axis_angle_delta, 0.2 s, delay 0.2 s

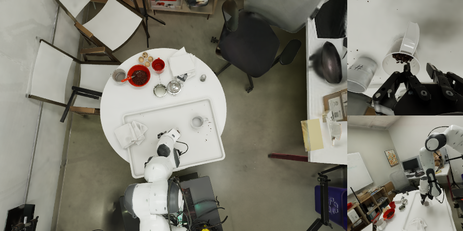R 516 -137 76, 32 -16 -94, 24 97 -8, 46. Camera 419 -137 1506, 14 -4 -99, -23 -97 0

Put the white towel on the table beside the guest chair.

position: -0.1 0.0 0.1; rotation: 0.70 0.70 0.15 0.3; gripper: 4.6
